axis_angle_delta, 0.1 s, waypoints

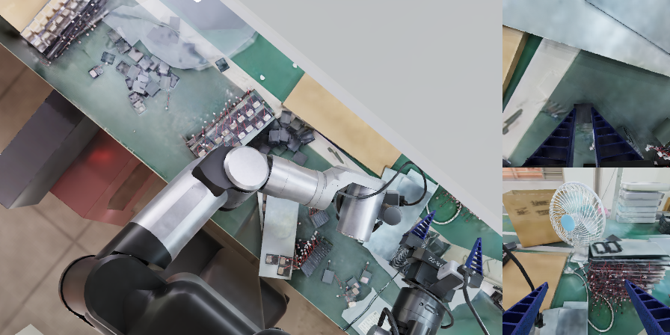R 442 -221 240, 96 14 -25, 15 -99 2, 103. L 362 -48 13, 6 -8 -100, -79 -62 0, 22. Camera 264 170 1228, 1 0 -100, 64 -77 0

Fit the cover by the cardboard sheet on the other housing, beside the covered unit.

left position: -0.1 0.6 2.2; rotation: -0.56 0.52 0.65 0.5; gripper: 1.2
